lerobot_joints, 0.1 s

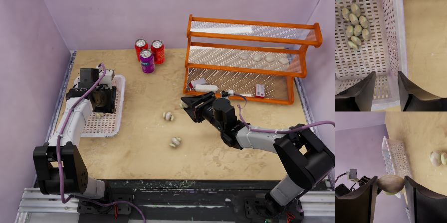R joints 37 94 42 36 3 91, 356 8 156, 78 55 -29, -24 -16 -96, 42. L joints 4 83 65 -40 6 7, 339 312 138, 52 -7 -85, -9 -100 3, 36. Camera -158 29 963, 51 5 -86, 3 -100 -4
{"right_j1.pos": 37.4, "right_j2.pos": 94.1, "right_j3.pos": 41.6, "right_j4.pos": 36.3, "right_j5.pos": 2.6, "right_j6.pos": 90.7, "right_grip.pos": 48, "left_j1.pos": 3.6, "left_j2.pos": 82.7, "left_j3.pos": 65.1, "left_j4.pos": -40.4, "left_j5.pos": 5.9, "left_j6.pos": 6.8, "left_grip.pos": 40}

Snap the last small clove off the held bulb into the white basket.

{"right_j1.pos": 37.6, "right_j2.pos": 94.1, "right_j3.pos": 41.4, "right_j4.pos": 36.7, "right_j5.pos": 2.7, "right_j6.pos": 90.4, "right_grip.pos": 0, "left_j1.pos": -7.0, "left_j2.pos": 62.2, "left_j3.pos": 35.7, "left_j4.pos": -3.1, "left_j5.pos": 4.2, "left_j6.pos": -2.1, "left_grip.pos": 41}
